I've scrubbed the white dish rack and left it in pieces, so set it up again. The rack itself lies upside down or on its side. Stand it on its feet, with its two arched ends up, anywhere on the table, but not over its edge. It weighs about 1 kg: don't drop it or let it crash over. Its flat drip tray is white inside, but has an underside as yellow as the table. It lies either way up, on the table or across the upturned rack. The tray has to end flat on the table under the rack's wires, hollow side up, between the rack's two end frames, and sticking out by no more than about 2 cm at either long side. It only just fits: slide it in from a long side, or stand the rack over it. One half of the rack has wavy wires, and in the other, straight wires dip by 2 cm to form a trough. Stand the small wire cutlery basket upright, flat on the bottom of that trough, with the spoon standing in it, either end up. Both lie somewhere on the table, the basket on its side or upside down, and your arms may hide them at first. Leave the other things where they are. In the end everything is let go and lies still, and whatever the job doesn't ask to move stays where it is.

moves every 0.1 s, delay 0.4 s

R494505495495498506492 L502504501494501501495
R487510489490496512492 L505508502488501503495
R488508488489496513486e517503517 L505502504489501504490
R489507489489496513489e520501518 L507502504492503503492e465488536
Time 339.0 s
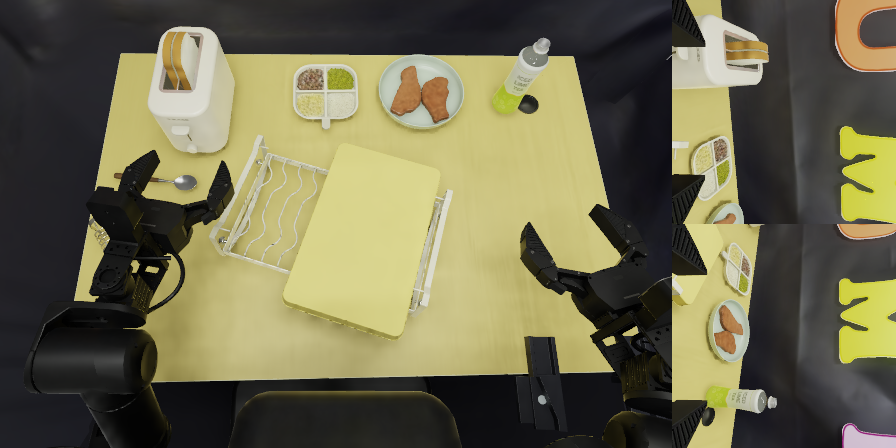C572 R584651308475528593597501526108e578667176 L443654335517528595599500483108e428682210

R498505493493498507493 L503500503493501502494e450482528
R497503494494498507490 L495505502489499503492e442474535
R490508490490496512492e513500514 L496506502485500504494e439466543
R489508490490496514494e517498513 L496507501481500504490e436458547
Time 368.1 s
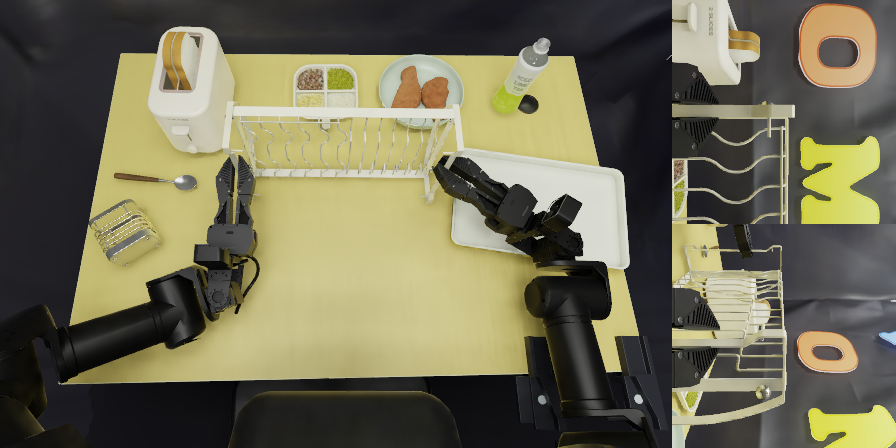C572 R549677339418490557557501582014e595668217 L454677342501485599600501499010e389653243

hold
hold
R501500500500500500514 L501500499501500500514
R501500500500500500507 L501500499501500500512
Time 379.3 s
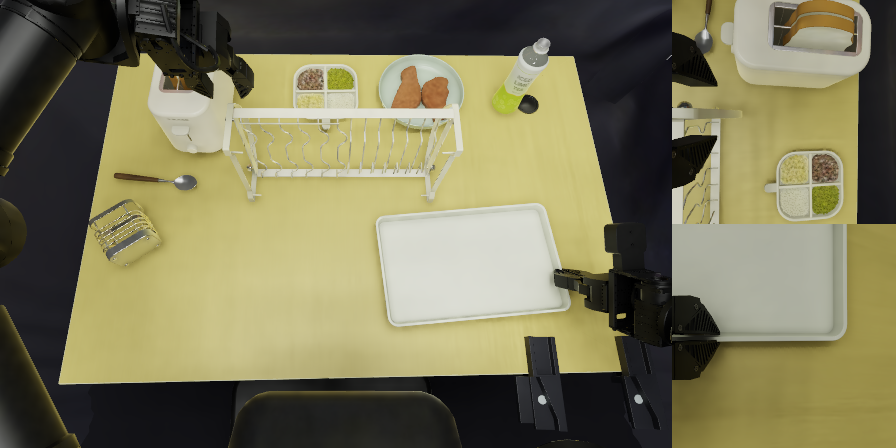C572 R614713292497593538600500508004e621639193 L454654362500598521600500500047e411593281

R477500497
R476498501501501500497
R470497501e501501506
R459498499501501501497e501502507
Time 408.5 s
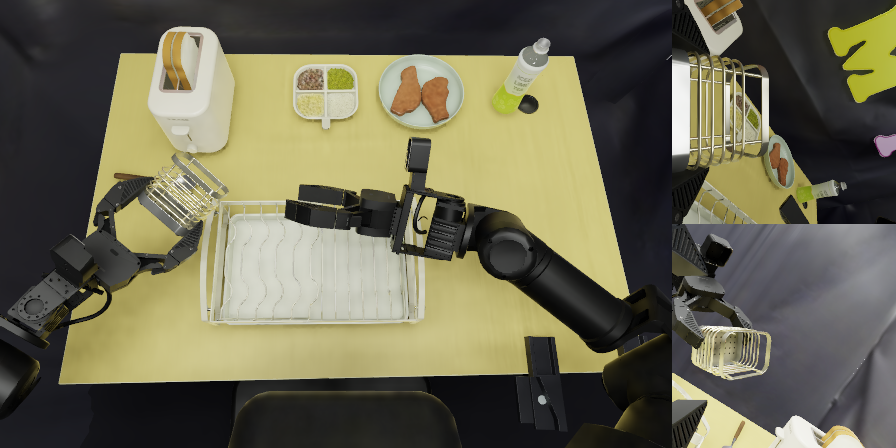C572 R477652312401501516510582557107e606650246 L441660317558529577567536436096e369623192

R476499501 L521494500503507502490
R481500502 L521496498502505501490
R488500501 L515496498502503501490
R489500501 L507497499
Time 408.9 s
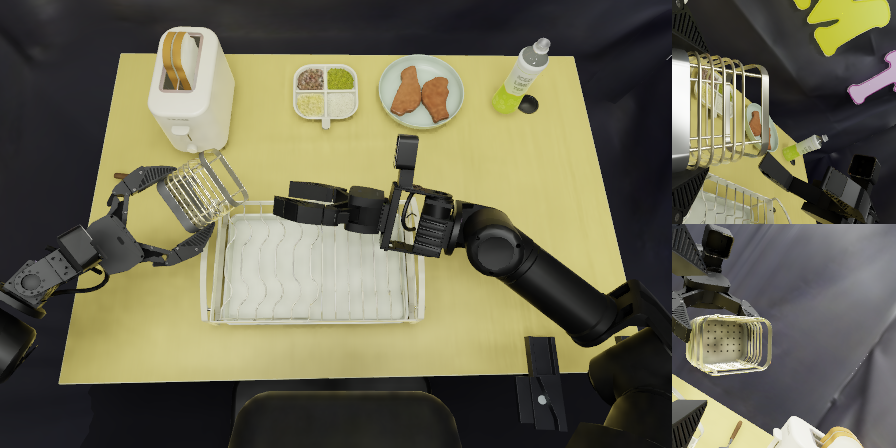C572 R470652313401501517510581557107e602652248 L449656317572526565550545426096e367622202

R489500502 L502498499
R489500501 L501498500
R491501500 L501497500
R492501500 L501497500
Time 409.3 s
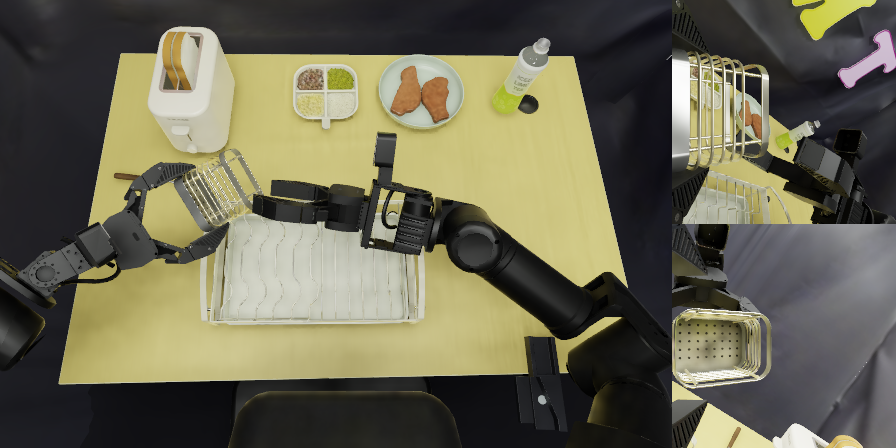C572 R464652314401501517510581557107e597654251 L455655316574527562546547425096e366620206

R491500500 L501498500
R491500501e490506501 L501498500
R494500500e492506500
R498500500500500500460
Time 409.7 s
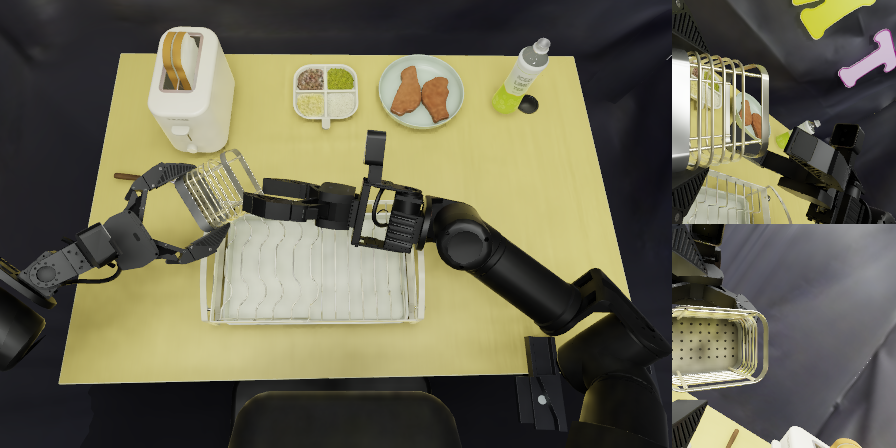C572 R461652315401501516510581557107e594655253 L455655316574527562546547425096e366620206

R499501500500500500460
R499500500499500500460
R499500499499500500460
R498497496500499501460
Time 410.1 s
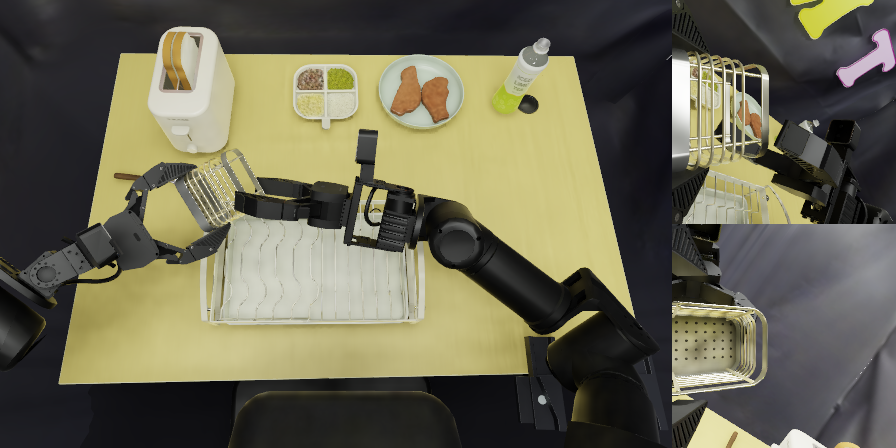C572 R459652315401501517510581557104e592656253 L455655316574526562546547425096e366620206

R498497496500499501460
R498497497500499501460
R498497497
R498497497
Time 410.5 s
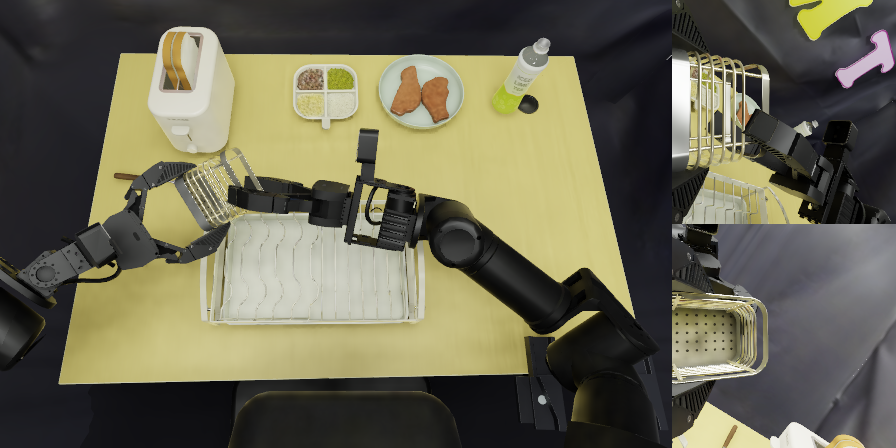C572 R459653316402502518512581557074e592657253 L455654316574526562546548425096e366620206

R498498497
R498498497
R498498497
R498498497
R498498497
R498497497
R498497497
R498498497
R498498497
R498498497
R498498497
R498498497 L500501500499500500514
R498498497 L500501500499500500512
R498498497 L500501500500500500511
R501502502 L500501500500500500507
R502502503
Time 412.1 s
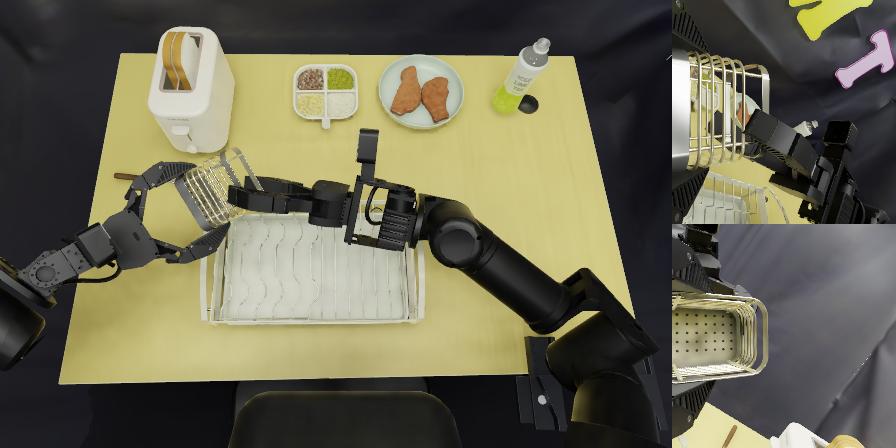C572 R459653316402502518512581557074e592657253 L455654316574526562546547425096e366620206

R502501502
R501501502
R501500502
R514497504501500499490 L488497491
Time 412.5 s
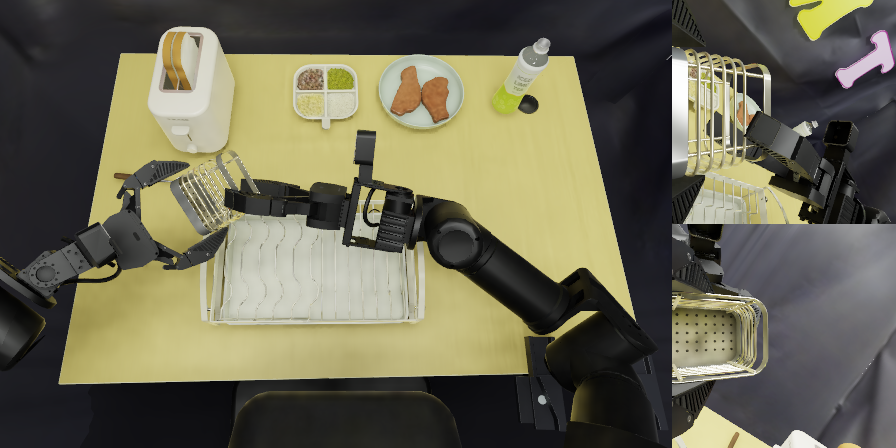C572 R458652315401501516510581557074e592656253 L455654316574526562546548425108e366621205

R526494507502499498490 L476493483499501501500
R533491510503499497490 L470489481
R521493507502499498490 L481491490
R517501499506496494490 L485498508497500507500
R518507492509492489490 L483503521493502515500
R522510493511492487490 L484501531493502517484
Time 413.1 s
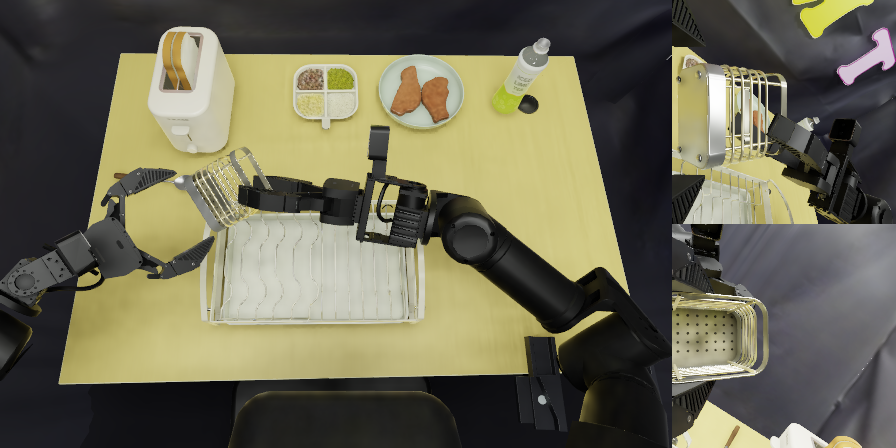C572 R466651317401503515512580558074e597653253 L448653311575528560544547424108e367622199

R521509493512492488490e512483504 L488501535493502516484
R513506494507495492490 L494500522497501510486
R513504495507496492490 L494501523497501510479
R516507492509494490490 L492507529493502514485
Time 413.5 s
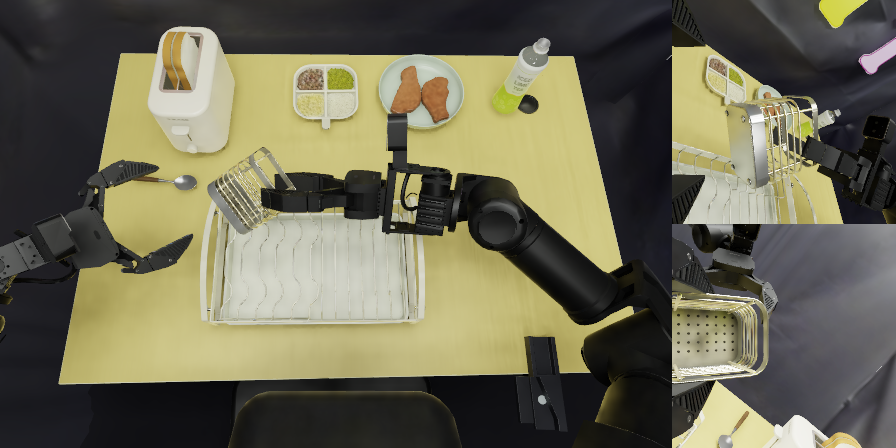C572 R474653315401514508516572568074e602647254 L441654317570545556536546419107e367620202

R512505495506495493490 L495500523496502510489
R512506495506495492490 L493500523496501510494
R517510492509493489490 L490506529493501514500
R513506495507495492490 L495500523496501510500
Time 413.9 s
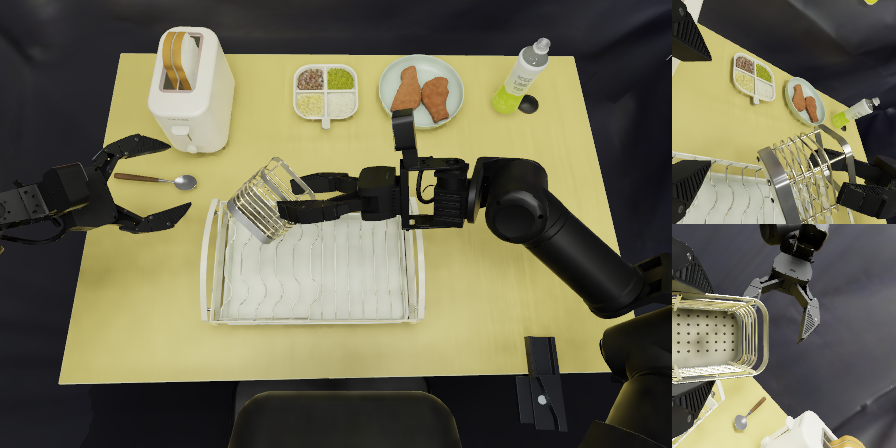C572 R480657312404527502519560577074e606641255 L439657327562561549525544414083e365613217

R513505494507495492490 L493500523496501510500
R517510491509493489490 L490505529493502514500
R521511491511492487490 L490501535492502517500
R521510491511491487490 L487499534492501517500
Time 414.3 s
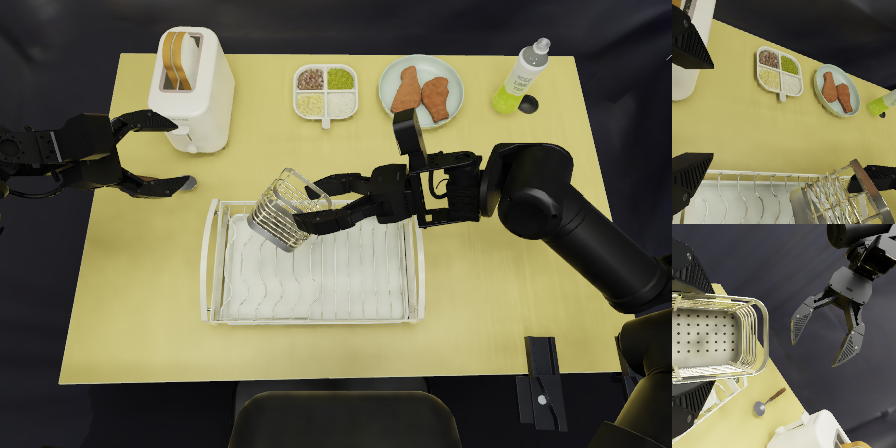C572 R486659310408538499520551584074e609636256 L437657337552573544517542411078e368604234

R521511490511491488490 L486493527493502515494
R521511491511492488490e506491498 L484488520493501514494e526475529
R521512490511492487490e505492498 L477498508493501515495e520480519
R520509490511492487490 L470510499493502516500
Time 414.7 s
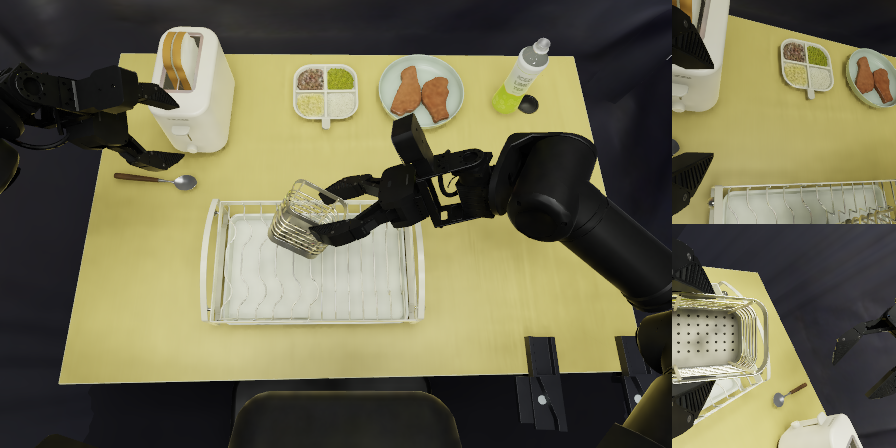C572 R493664306416554495517535592074e611631256 L433659348536587533506533406078e376595249

R521509491511492487490 L470523495492501515493
R521511491511492487490 L475527495493501513494
R513507494506495492490 L487518496496501507495
R511514494505495493490 L492512497498500504482
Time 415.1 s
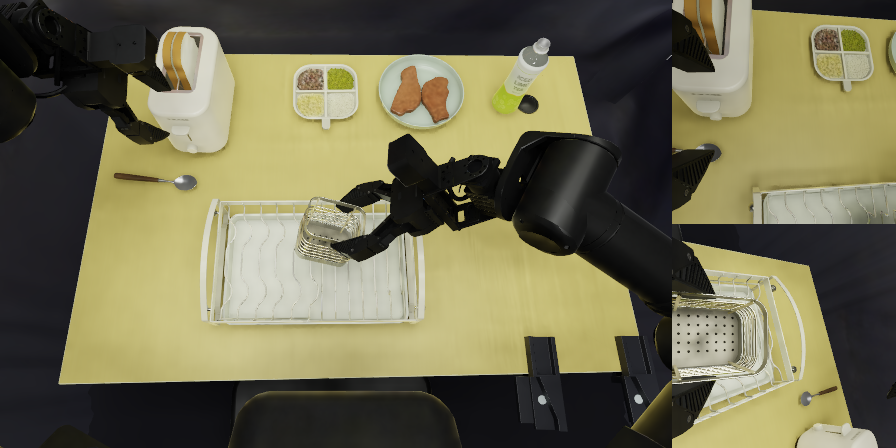C572 R502669303427569495510517598074e614627256 L424659352516596522497523403072e385588260

R516525494508494491490 L493509498498501503483
R511529493505496493490 L488520497496501506486
R504528495501499497490 L482530496495501509494
R501527498 L481534494494502511500
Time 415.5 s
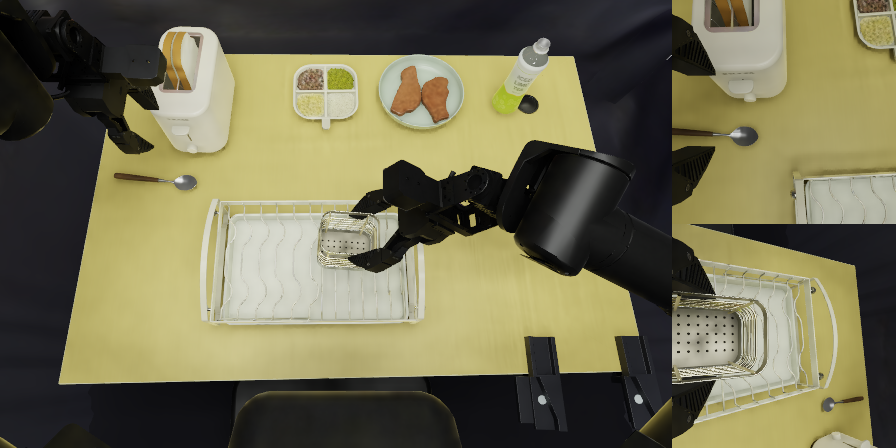C572 R508673301438578498503505600074e616624255 L417666351504599516494516402064e388588263

R501518498 L488522496496501507500
R501512499 L491522497497500505500
R501510501 L488529497497501506500
R501511500 L487534495496501507500
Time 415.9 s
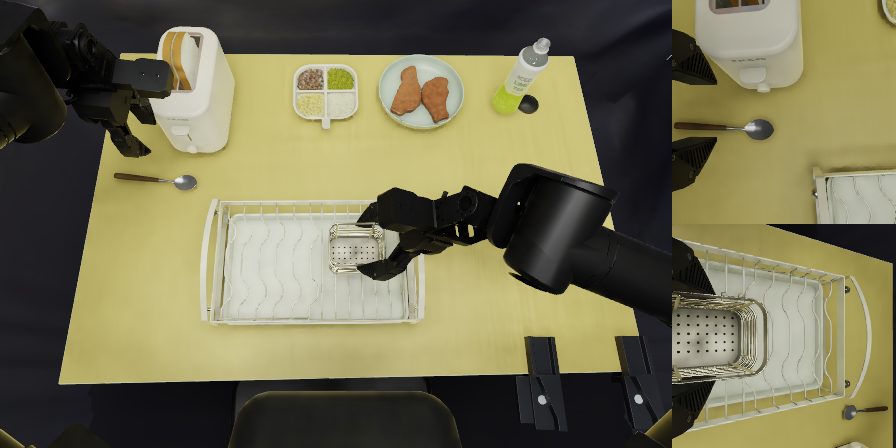C572 R511683299443582500499500600074e617624253 L411676350493599510490510401050e390590266

R501508499 L491524496497500504500
R501504500 L495519499498500502495
L495518500499500502495
L497519498499501502500
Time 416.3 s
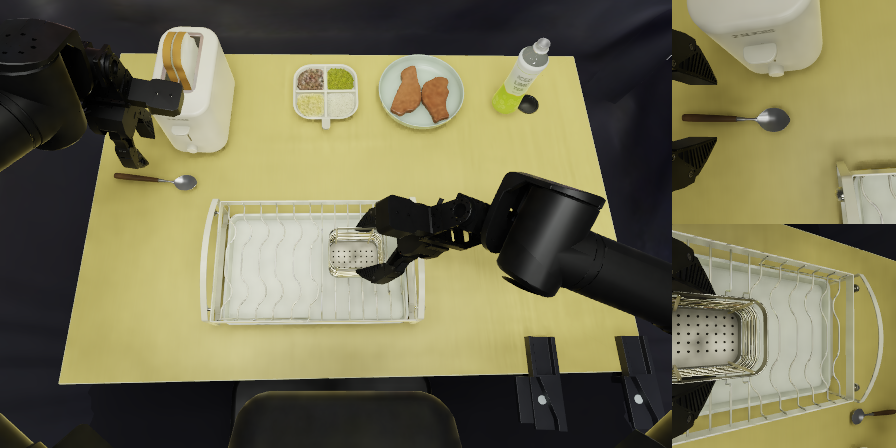C572 R511688299443582500499500600074e617626252 L407686348485599506489504401050e393593269

L497515498499501502500
L497512499
L498510499
L498509499499500501500
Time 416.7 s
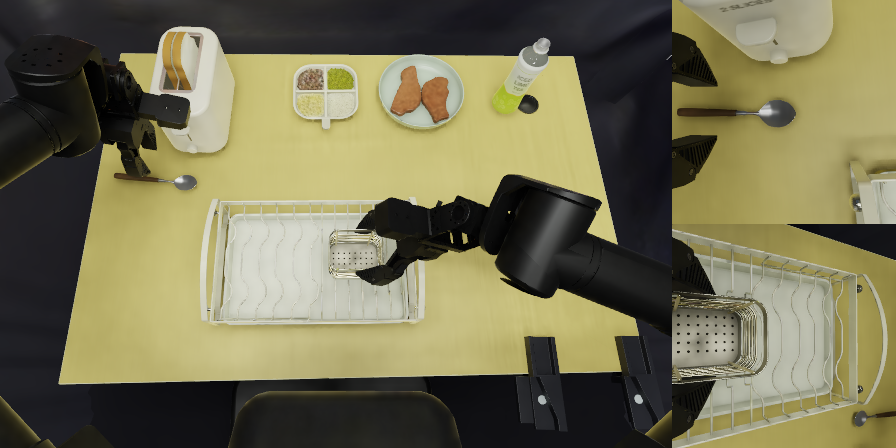C572 R511688298443582499500500600074e617626252 L405693348482598504488502401046e395596271

L498508499
L499508500
L498508499499500501500
L499506499
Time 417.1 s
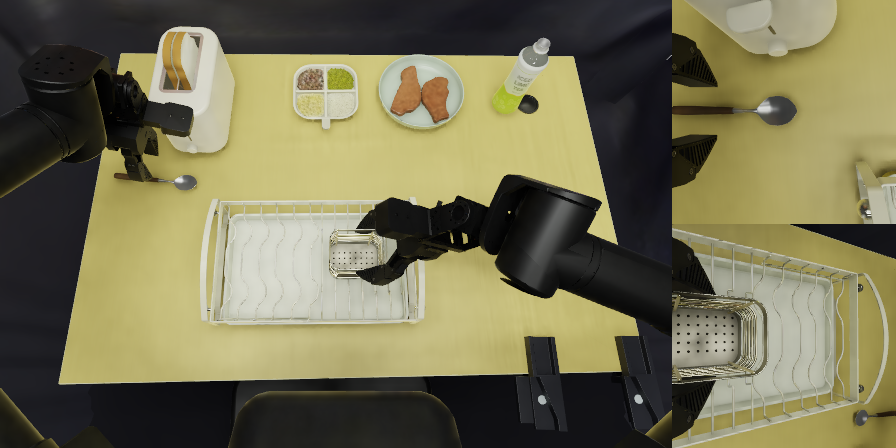C572 R511689299443582500500500600074e617626252 L404697348481598504488501401046e396598272

L500503500
hold
hold
hold
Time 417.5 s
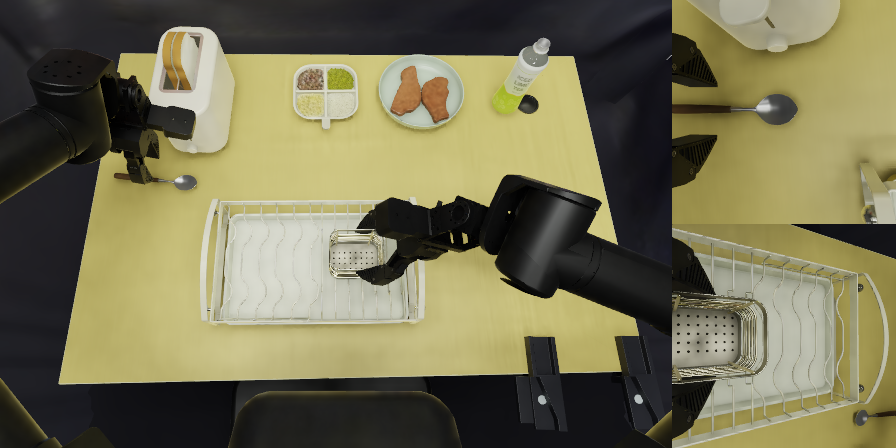C572 R511689299443582500500500600074e617626252 L403700348480598503488500401046e397599273

hold
R500500500500500500535 L499510500500500499493
R500500500500500500535 L498520501500500497493
R500500500500500500531 L497526501499500496489
R500500500500500500517 L497526502499500496492
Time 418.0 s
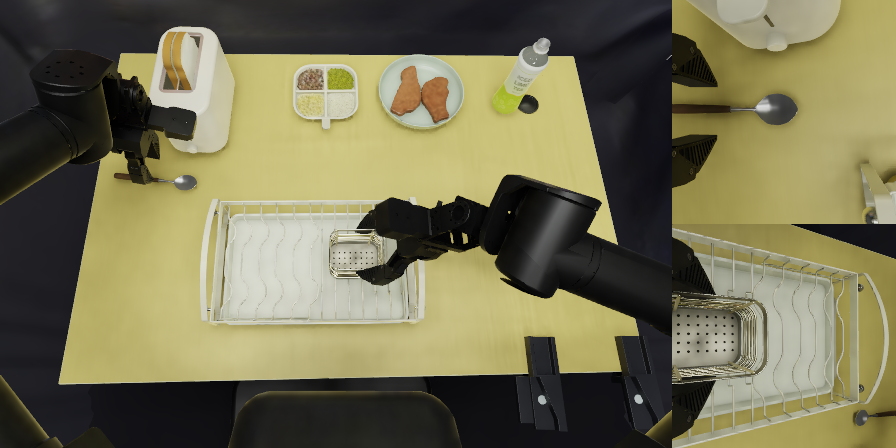C572 R511689299443582500500500600074e617626252 L403700348480598502488500401046e397601274

R504487500500500500505 L497522502500500498493
R508477500 L498517500500500499500
R508473503 L500512500500500498500
R504484502 L500506501
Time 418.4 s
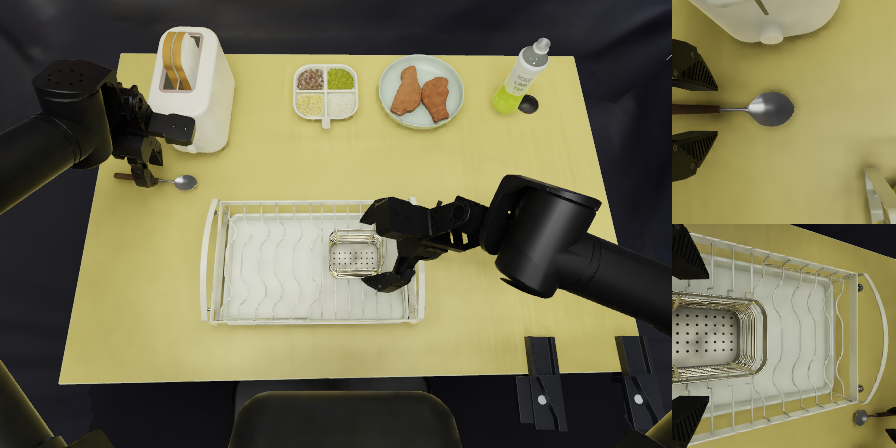C572 R511688299443582500500500600107e618626252 L402709349484599502487500401036e398605275

R503488501 L499504501
R504488499 L501503501
R504486501 L501503500
R503488501 L501502501
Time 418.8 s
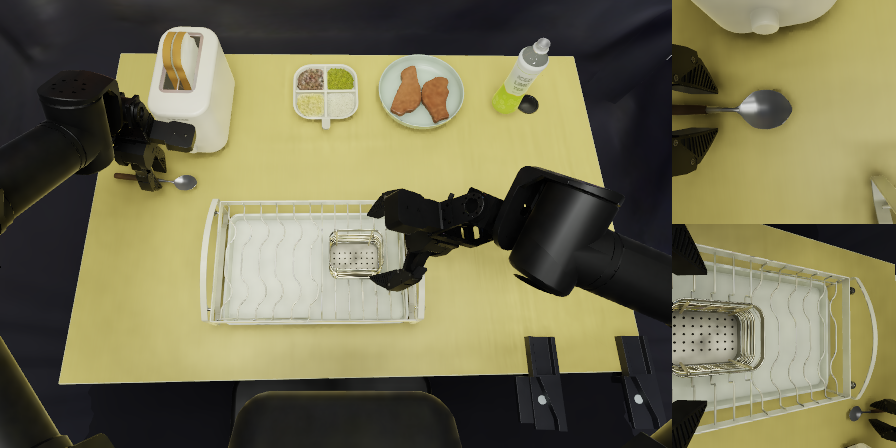C572 R514681299443582500500500600108e619623251 L402714348486599502488500401033e399609275

R503490500 L501502501
R503492500 L501502501
R502492500 L501502500
R502492500 L501502500
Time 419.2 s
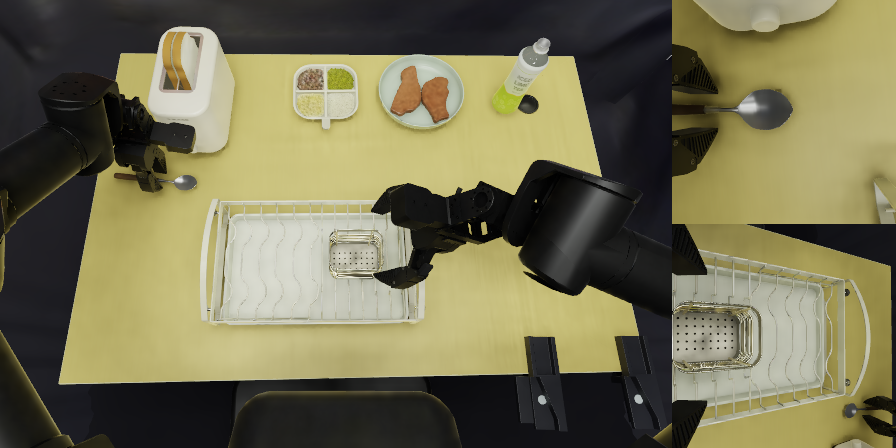C572 R515677299443582500500500600108e620621251 L402715349486599502488500401033e399610276

R502493500
R501496500 L501501500500500500468
R500498499 L501500501500500500468
L500500501500500500477
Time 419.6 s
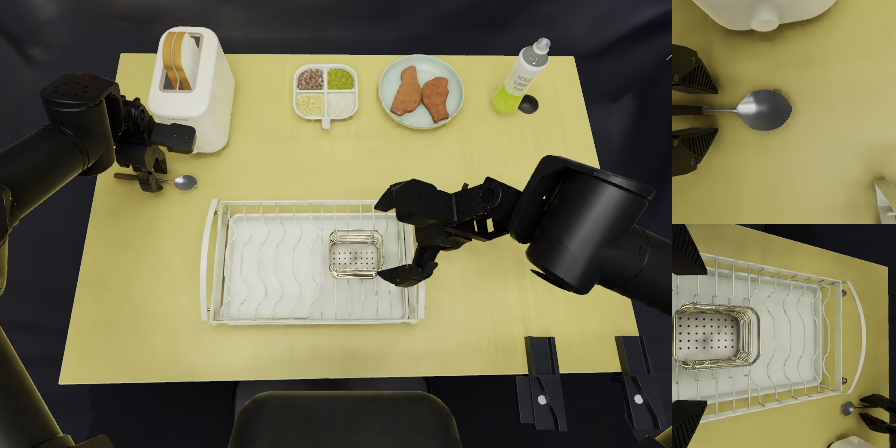C572 R516674299443582500500500600108e620620250 L402716349486599502488500401033e400611276

L500500500500500500494
L500500500500500500494
L500500500500500500494
hold
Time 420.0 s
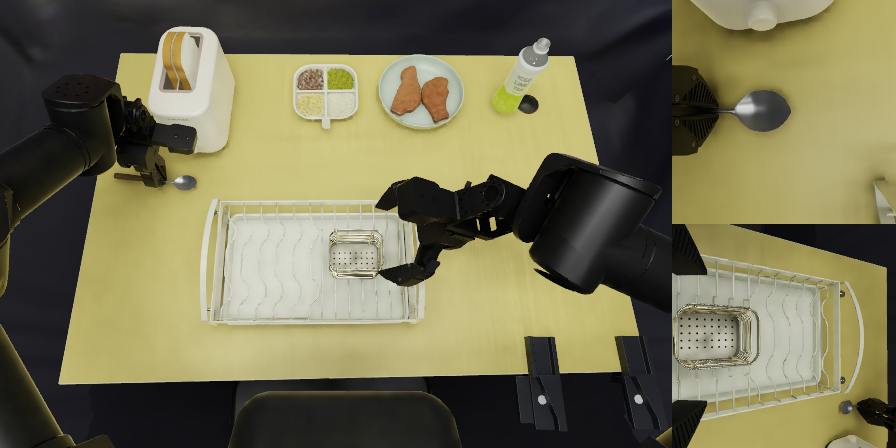C572 R516673299443582500500500600108e621619250 L402716349486599502488500401007e400611276

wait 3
R512497502500504501500 L500485500
R524494505499508502500 L501470500
R527495507499509501500 L500466502
R526495506499509501500 L507469497500502497494
R527494505500509502500 L514470492498503495494
R528494506500510502500 L517469491498503494494
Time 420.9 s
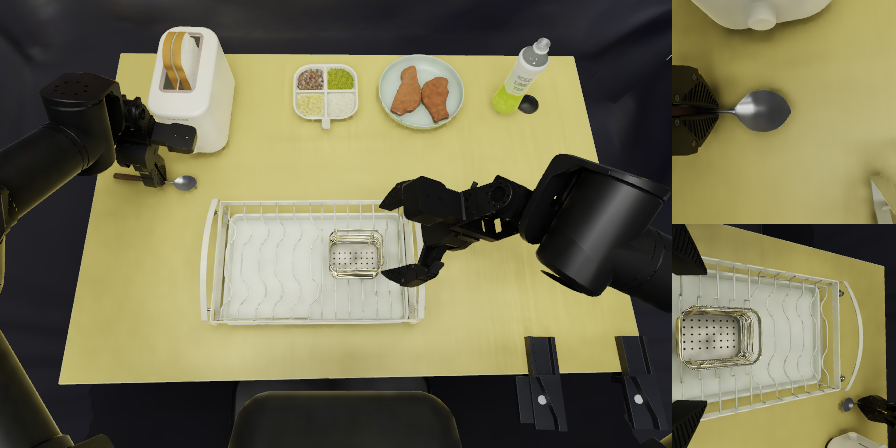C572 R522671300442581503506501600108e624616245 L402709349486599502487500401007e398607275

R527496505499510501500 L522473491498505493494
R526496505499509501500 L526476488497506492494
R527495506500509501500 L528478486497506491494
R519497504500506501500 L518485492499504494494
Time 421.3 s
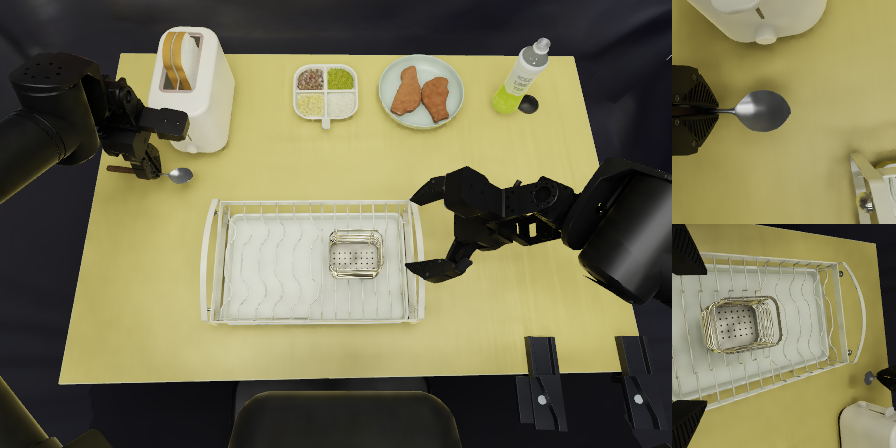C572 R531669301440580509518502598108e628611236 L407699346492600500484498401007e394601272

R518497504499506501500 L517485491498504494494
R522496504499508502500 L524482487497505492494
R527495506500509501500 L527478487497505491494
R519498503499506500500 L518485491498504494494
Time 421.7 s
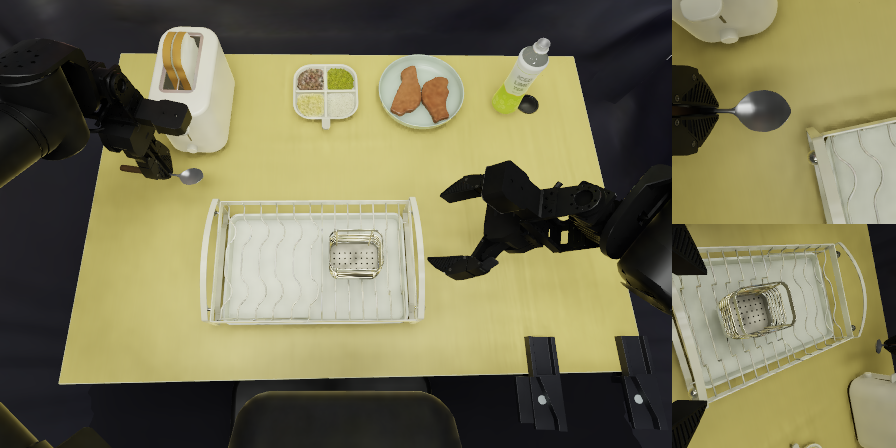C572 R540667303441579515528503596108e631605227 L416691341502600496477497403007e392598269

R518498503499506501500 L518485491499504495494
R522496504499508502500 L523482487497505493494
R528496505499510501500 L528478486497506491494
R519498503499506501500 L518485492499504494494
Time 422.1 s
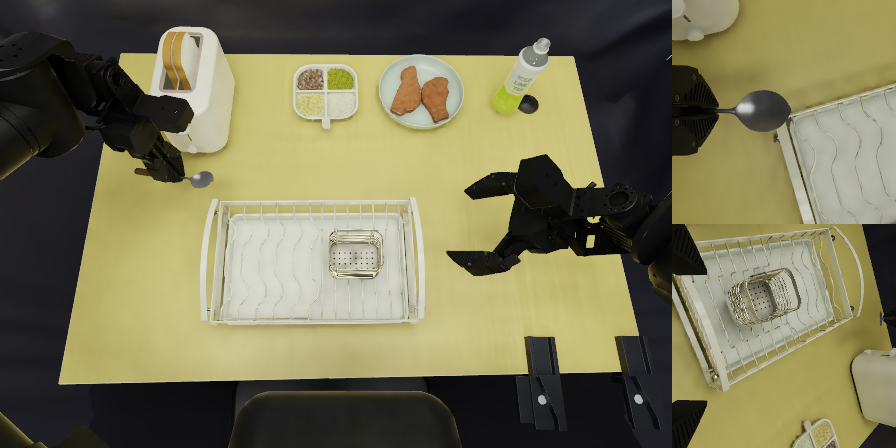C572 R548664305441578520537504593108e632599220 L425684336512599491470495405007e390596267

R518498504500506501500e499485488 L517485491498504494494
R522496504499508501500e498483486 L523482487497505492494
R528497504499509501500 L527479486497506491494
R519498504500506501500 L518486491498504494494
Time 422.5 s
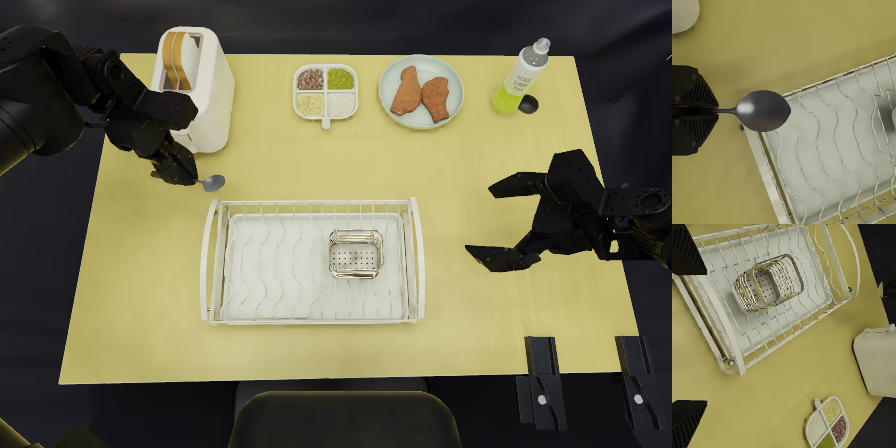C572 R556663306441577525546506588108e632595214 L434678331521597487464495407007e389595266

R509501501499503500500 L518486491498504494494
L524483487497505492494
L528480485497506491494
L518487490498504495494
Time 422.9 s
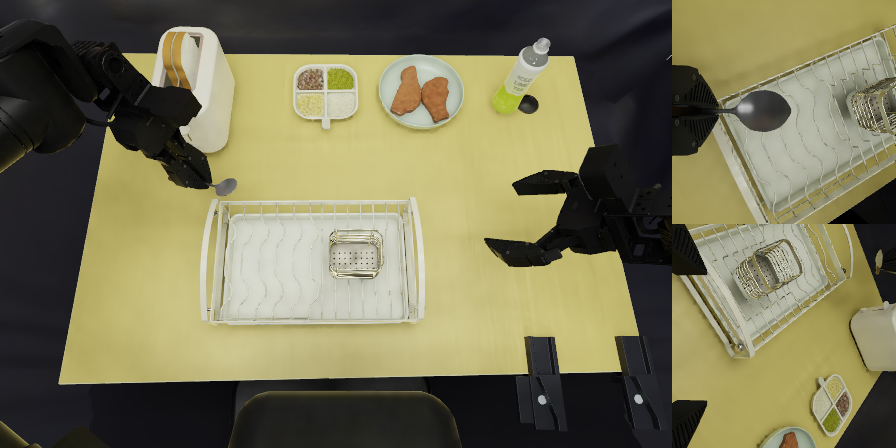C572 R564661308443576531555507583108e631590210 L443671326530593481457496410007e389594266

L518489489498504494494
L525485486497505492494
L528482484497507491494
L519488489498505494494
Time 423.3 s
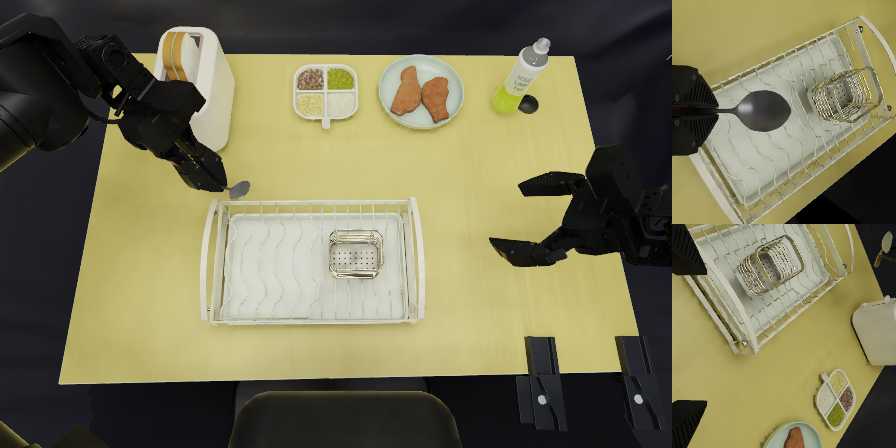C572 R565661307443576531555508583108e631590209 L452665322538589476451497413007e389594266

L520490489497504494494
L525487485496505492494
L530485483497507491494
L519491489498505494494
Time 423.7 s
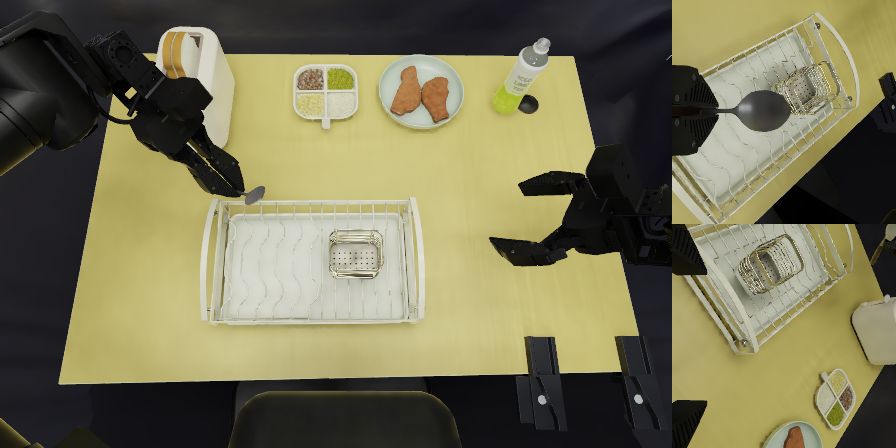C572 R565661308443576531555508583108e631590209 L461658316546583469445500417007e390594267

L520492488497505493494
L526491484496506491494
L531490482496507490494
L520494488498505494494
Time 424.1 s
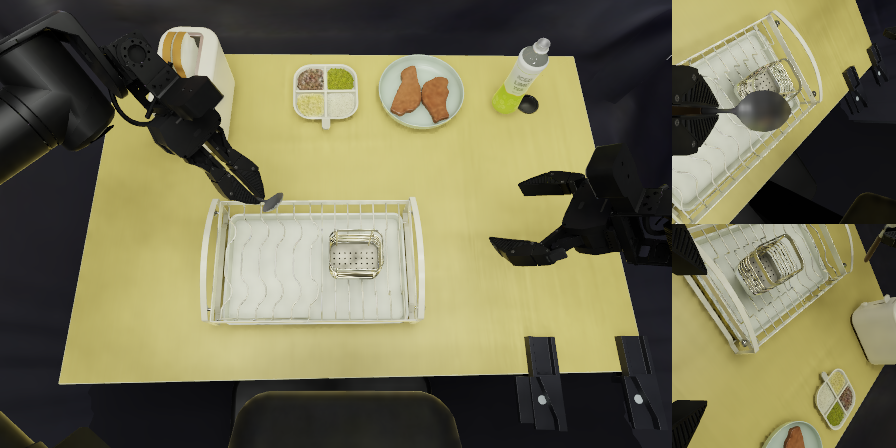C572 R565661308443576531555508583108e631590209 L471653311552577462439502421007e392595269

L521496489498504494494
L528495485497506491494
L533496481496508489494
L532499482495507489494
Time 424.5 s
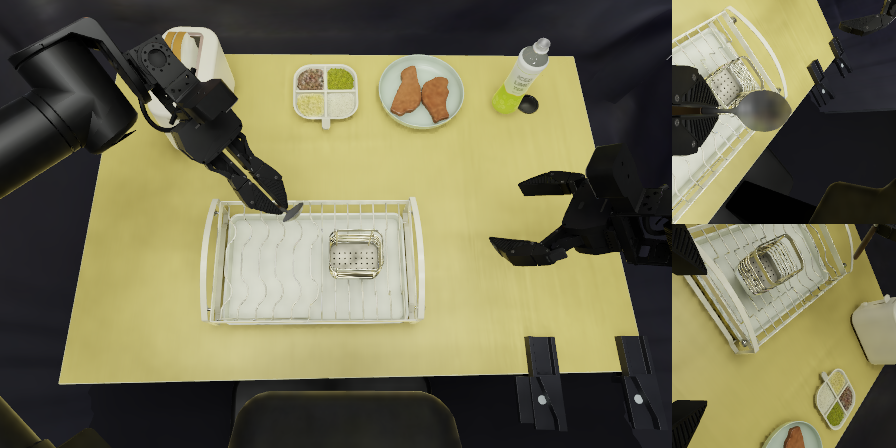C572 R565661308443576531555508583108e631590209 L481650305557568454433506426007e394598271

L532501482495506490494
L529503483496506491494
L518502489498504494494
L515502492498503495494
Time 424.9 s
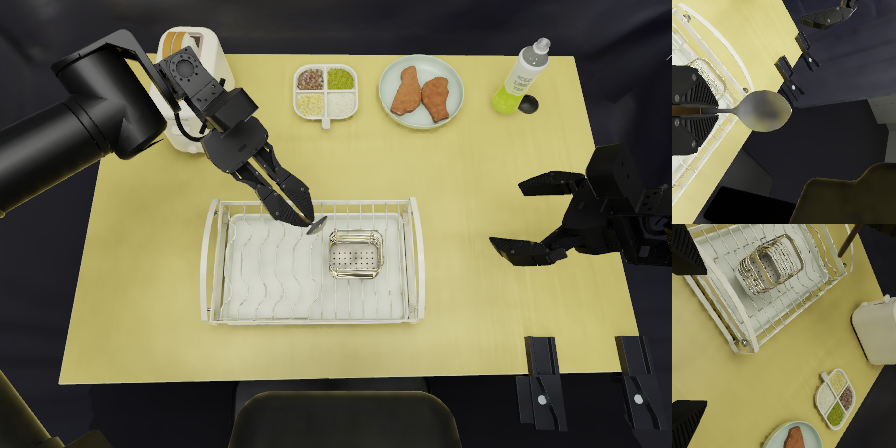C572 R565661308443576531555508583108e631590209 L493648299562557446428512431007e399602275

L515500493498503494494
L515501492498503495494
L512501494498502496494
L510501495499502497494
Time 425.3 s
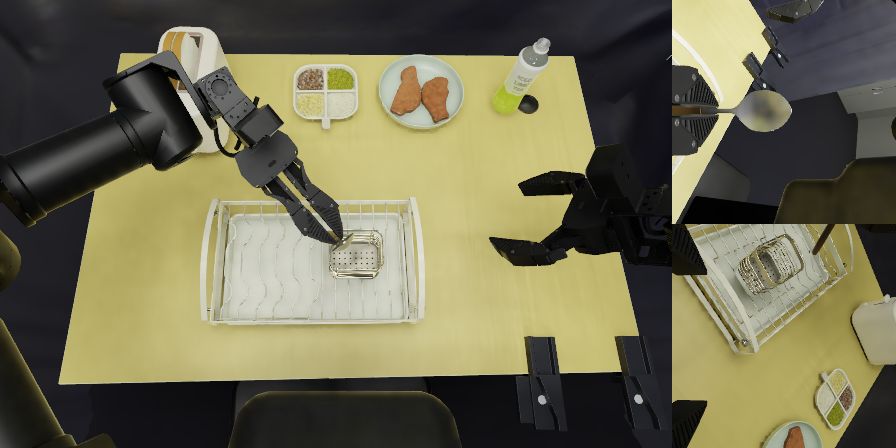C572 R565661308443576531555508583108e631590209 L502649294563549440426517435007e404607278

L508501496499502498494
L507500497499502498494
L507500496499501497494
L507501496499501497494
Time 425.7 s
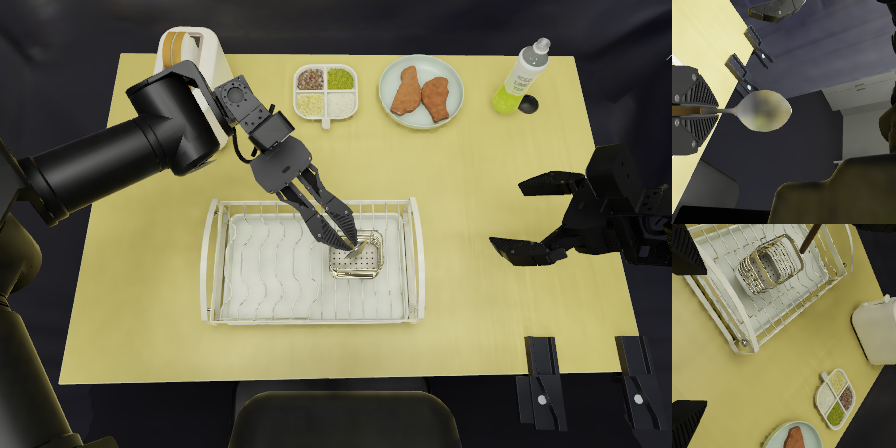C572 R565661308443576531555508583108e631590209 L507649290564543436424520438007e407610280

L507501496
L504500498
hold
hold
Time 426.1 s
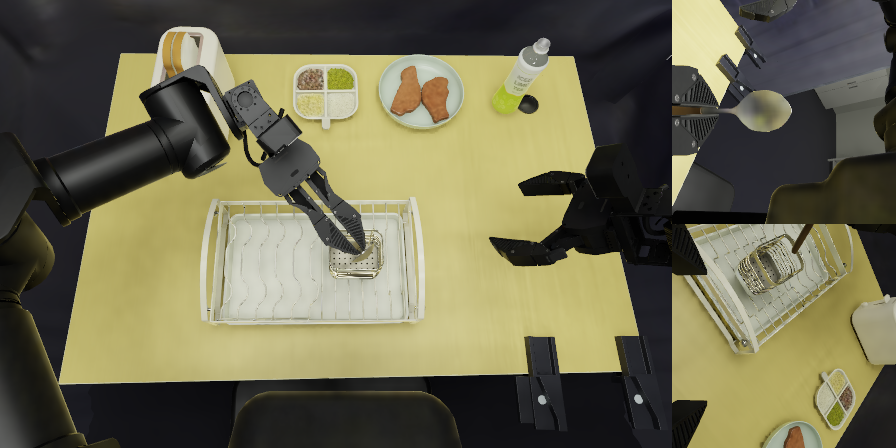C572 R565661308443576531555508583108e631590209 L510649289564540434424522439007e409611281

hold
L501515502
L501530505
L500528504
L499528504
L500532506
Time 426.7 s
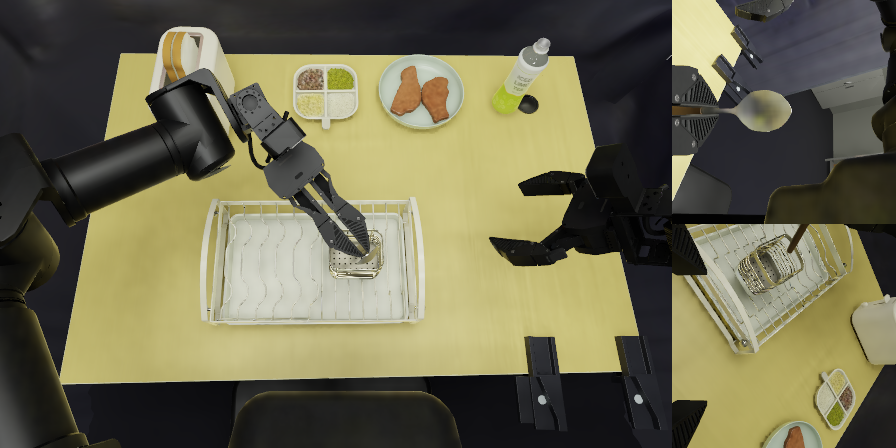C572 R565661308443576531555508583108e631590209 L511650289564540434424523440007e411613281

L500527504
L499523503
L499523504
L500525504
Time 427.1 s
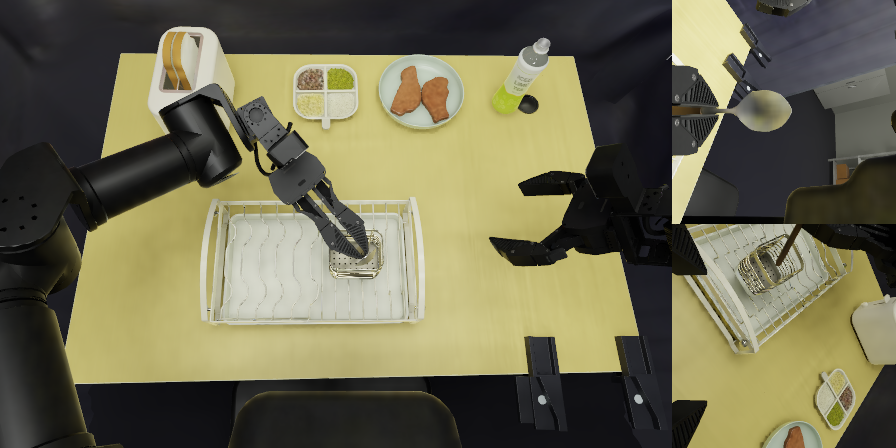C572 R565661308443576531555508583108e631590209 L511663291564540434424523440007e414620282

L500524504
L500514502
L500505501
L500500501500499500524
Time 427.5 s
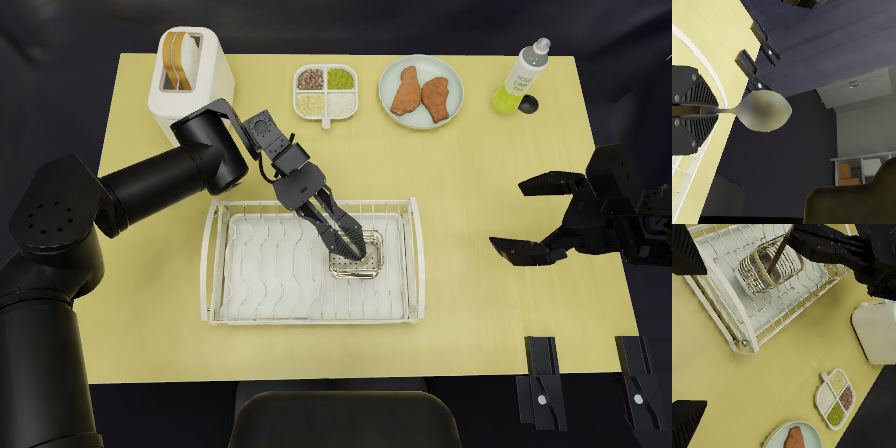C572 R565661308443576531555508583108e631590209 L511672293564540434424522439007e418626282

L500500500500499500524
L499500500500500500520
L499500500500500500509
hold
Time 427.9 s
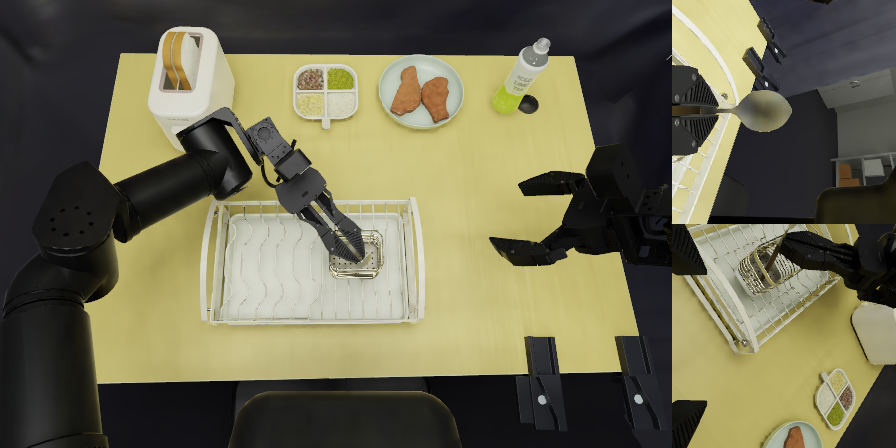C572 R565661308443576531555508583108e631590209 L511675293564539434424522439009e420629282

hold
hold
hold
L492492509
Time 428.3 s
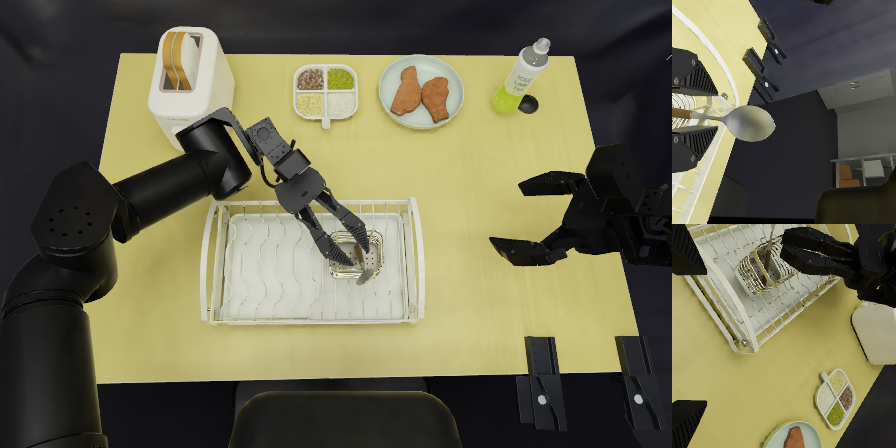C572 R565661308443576531555508583108e631590209 L511675293564539434424522439029e420628282

L484484517
L480479523
L481479522
L481480522
L481480522
L489488514
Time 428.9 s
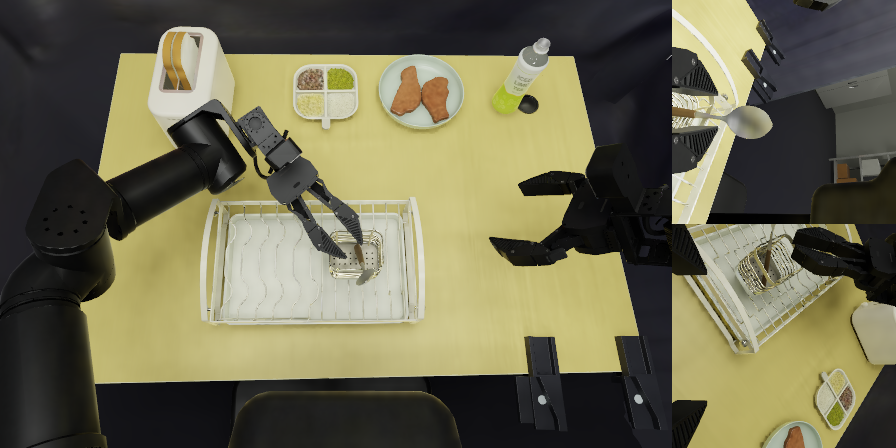C572 R565661308443576531555508583108e631590209 L506670298564539434424522439029e419627282

L498496505
hold
hold
hold
